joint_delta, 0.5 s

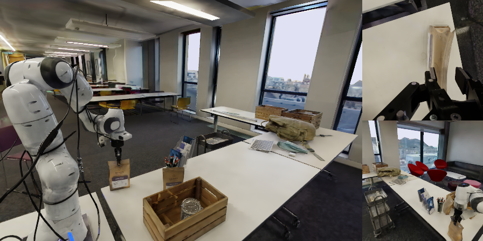R joints 8 -12 35 -153 9 142 51, 302 270 173, -1 -3 -100, 26 96 -3, 34. Camera 14 -739 717, 58 77 -26, 80 -59 3

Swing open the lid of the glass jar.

R508393450529536367459552
